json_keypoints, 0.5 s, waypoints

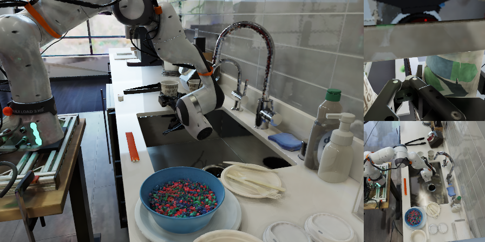R 482 288 66, -22 95 21, -97 -23 2, 70. Camera 277 -892 403, 21 91 -37, 97 -22 0
{"arm": {"points": [508.8, 174.4, 40.3, 525.9, 299.0, 65.0, 438.1, 278.0, 66.8]}}

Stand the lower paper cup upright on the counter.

{"arm": {"points": [511.2, 177.5, 33.8, 533.4, 304.6, 59.6, 429.0, 277.0, 59.6]}}
